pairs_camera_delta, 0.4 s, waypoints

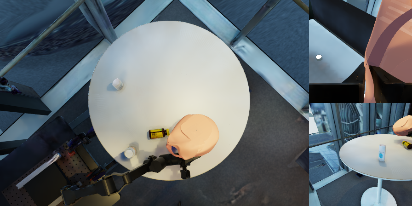R 201 244 989, 88 -23 -43, -9 -95 31, 3. Camera 1185, -1 -12 -99

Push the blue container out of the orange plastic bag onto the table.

position x=+4 y=+0 z=+5 rotation rx=+4.4 ry=-1.9 rz=-2.4 grip=-3
